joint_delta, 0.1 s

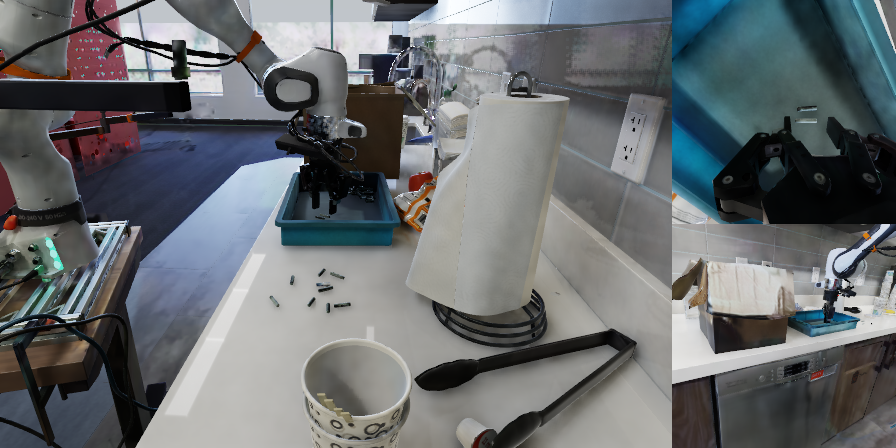R joints -11 21 5 -116 -2 136 -43, 588 -65 29, -3 0 -100, -60 80 2, 49. Camera 383 -968 380, 23 89 -39, 97 -25 0

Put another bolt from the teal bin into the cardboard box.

R501505500481498540502499
